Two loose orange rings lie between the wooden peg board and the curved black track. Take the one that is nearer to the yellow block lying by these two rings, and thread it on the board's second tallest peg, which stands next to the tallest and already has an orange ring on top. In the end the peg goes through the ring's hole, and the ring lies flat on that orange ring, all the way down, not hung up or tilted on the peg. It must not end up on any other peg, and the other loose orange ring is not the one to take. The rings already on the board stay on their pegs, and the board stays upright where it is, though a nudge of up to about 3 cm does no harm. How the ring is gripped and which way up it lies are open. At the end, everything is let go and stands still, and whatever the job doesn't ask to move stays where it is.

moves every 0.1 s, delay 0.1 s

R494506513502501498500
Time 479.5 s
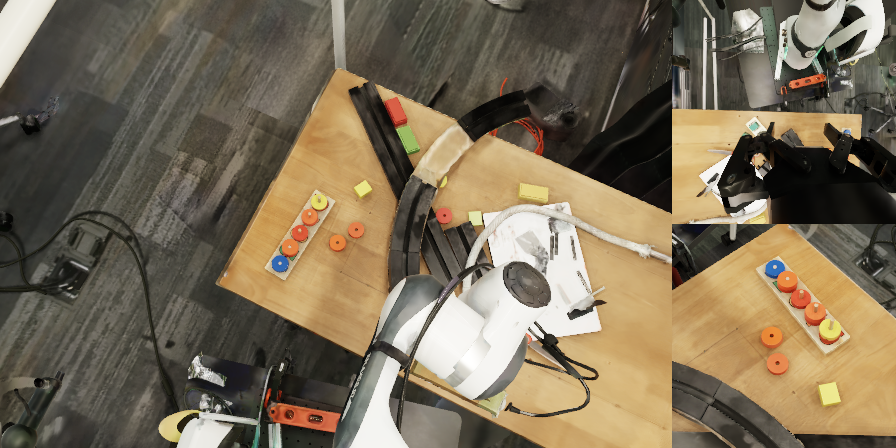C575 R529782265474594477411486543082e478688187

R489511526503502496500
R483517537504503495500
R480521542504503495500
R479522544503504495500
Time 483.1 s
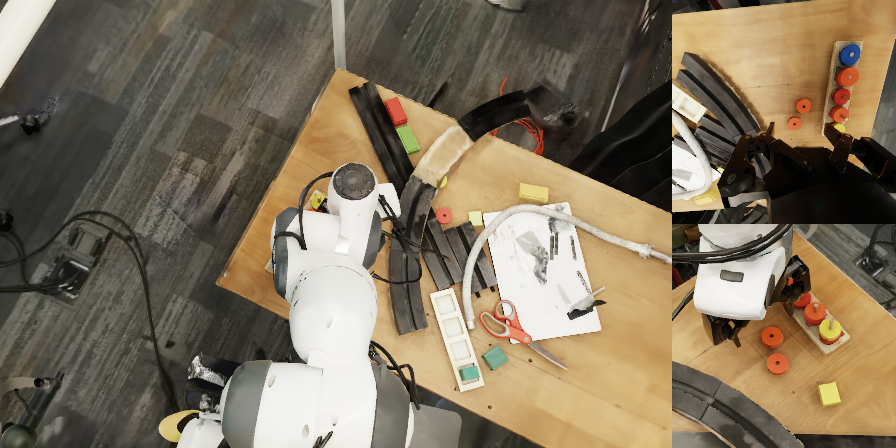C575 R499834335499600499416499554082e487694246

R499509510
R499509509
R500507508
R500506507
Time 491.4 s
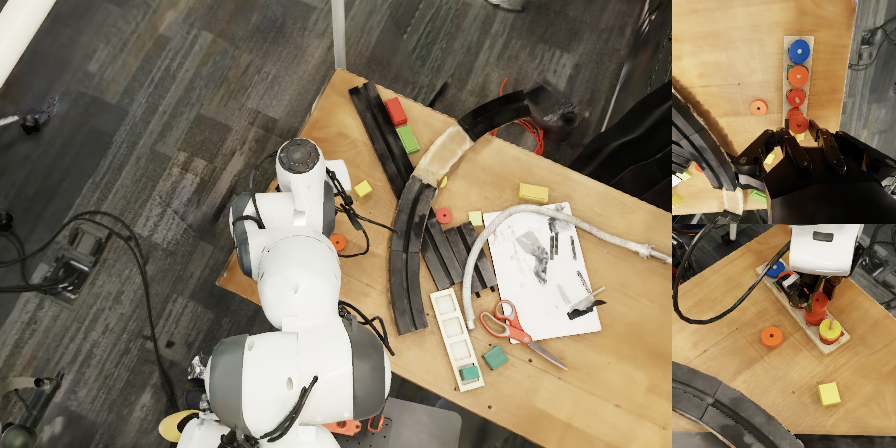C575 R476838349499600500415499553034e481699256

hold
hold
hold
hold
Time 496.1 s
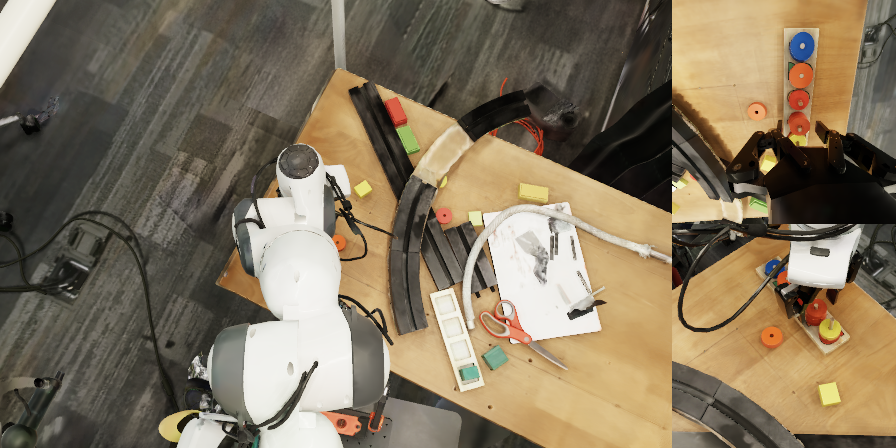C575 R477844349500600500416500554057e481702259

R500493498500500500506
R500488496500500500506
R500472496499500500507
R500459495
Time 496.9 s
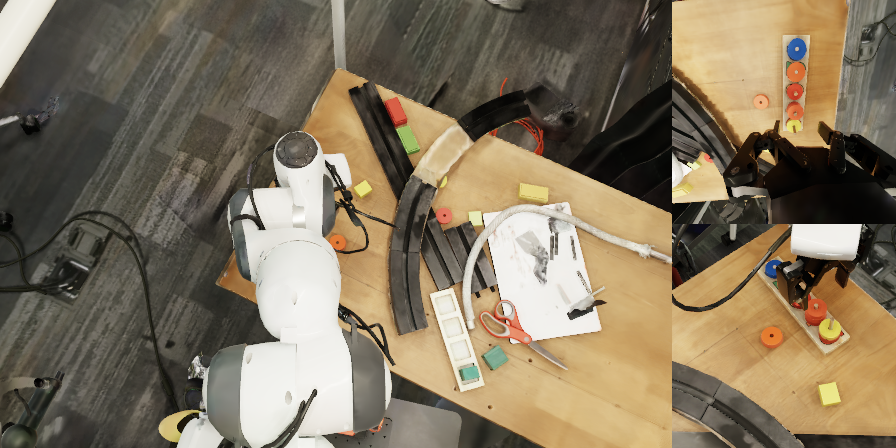C575 R477830350501600502416500554065e481697252

R498486491
R497495491
R497500492
R497501492
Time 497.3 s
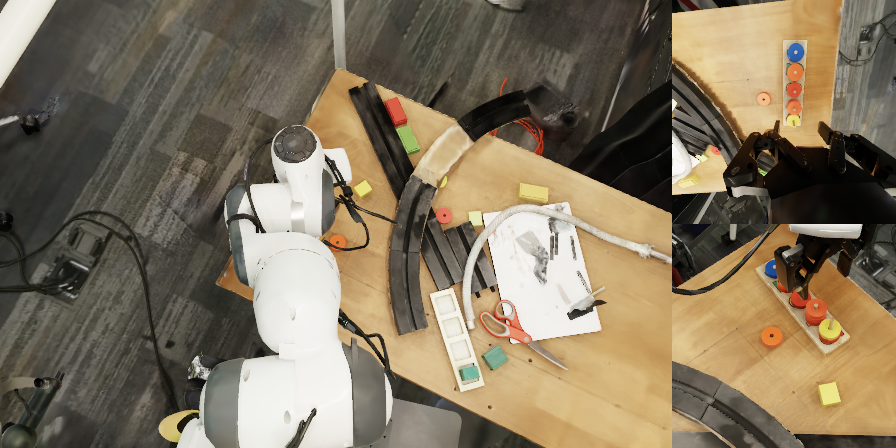C575 R478824350501600502416500554065e481695249

R497501492
R497501492
R497500494
R498499496
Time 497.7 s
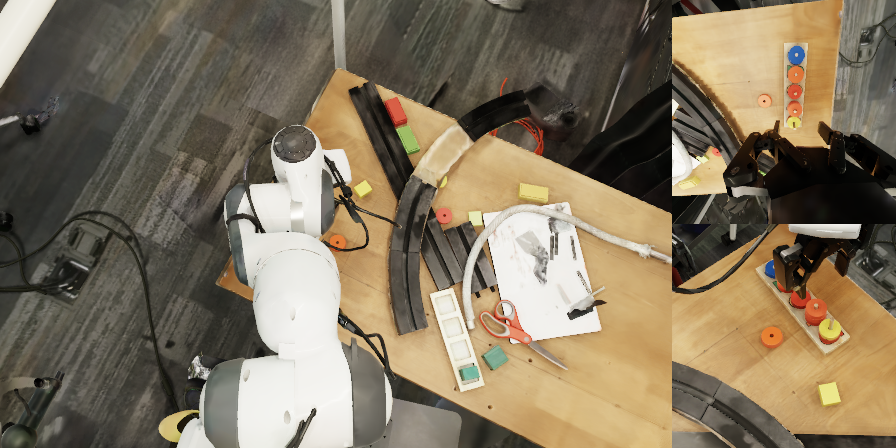C575 R477825349501600500416501554065e481695249

R499499497
R500499499
hold
hold
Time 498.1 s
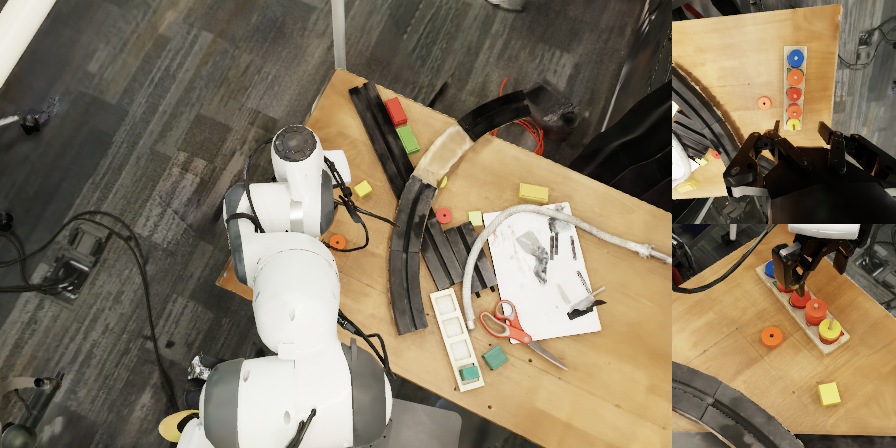C575 R476825348500600499416500554065e481695248

hold
hold
hold
hold
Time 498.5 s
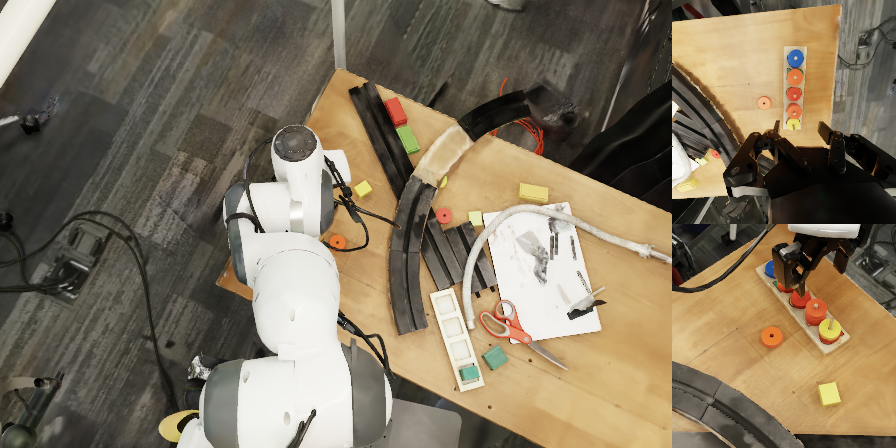C575 R476825348500600499416500554065e481695248

hold
hold
hold
hold
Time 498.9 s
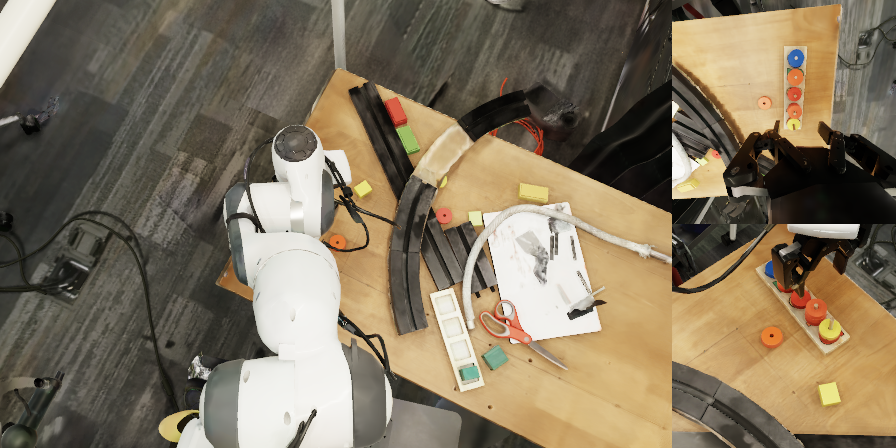C575 R477825348500600499416500554065e481695248

hold
hold
hold
hold
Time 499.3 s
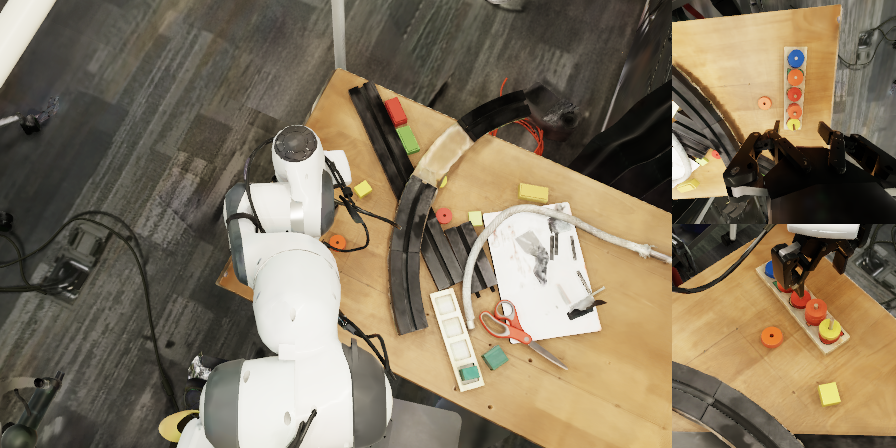C575 R477825348500600499416500554065e481695248

done
